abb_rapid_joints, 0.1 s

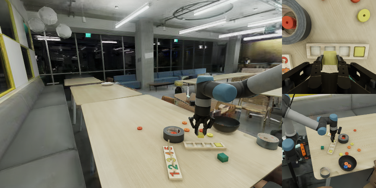R joints -214 -90 119 -120 -90 15, 443 -139 92, 0 0 -100, -76 -65 0, 29. Camera 195 563 477, 68 -69 -24, -72 -70 -3
MoveAbsJ [-214.1,-89.8,119.1,-119.7,-90.1,15.2], vmax, fine, tool0;
g_MoveTo 29.1;

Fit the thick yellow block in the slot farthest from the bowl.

MoveAbsJ [-214.0,-88.2,121.1,-123.1,-90.1,15.3], vmax, fine, tool0;
g_MoveTo 0.0;
